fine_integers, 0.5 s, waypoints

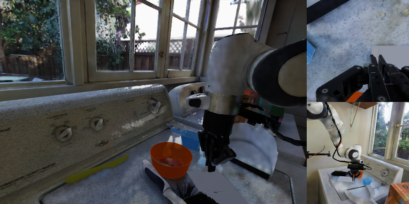R 534 309 21, -1 -1 -100, -94 35 1, 9. Camera 345 668 300, 78 -57 -26, -58 -81 7
53442,30900,2118,17841,-25634,75,854

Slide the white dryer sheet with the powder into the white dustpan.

54223,31150,1350,17888,-25765,84,0
